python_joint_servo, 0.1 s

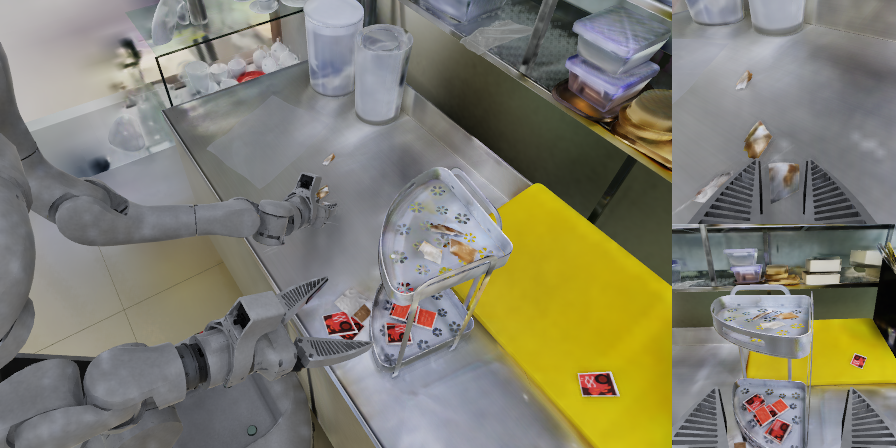R joints -129 4 7 -162 6 -16 6, 330 -258 318, 92 0 -38, -2 -100 -3, 119. L joints 51 -16 13 -76 -14 14 51, 562 175 22, 63 43 -64, 56 -83 0, 44. Camera 126 -553 983, 34 53 -78, 84 -54 0
right.servo_j([-2.250, 0.076, 0.126, -2.834, 0.102, -0.277, 0.104])
right.gripper.move(0.119)
left.servo_j([0.899, -0.278, 0.227, -1.319, -0.248, 0.249, 0.893])
left.gripper.move(0.044)

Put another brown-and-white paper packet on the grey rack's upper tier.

left.servo_j([0.891, -0.259, 0.244, -1.305, -0.278, 0.234, 0.898])
left.gripper.move(0.045)
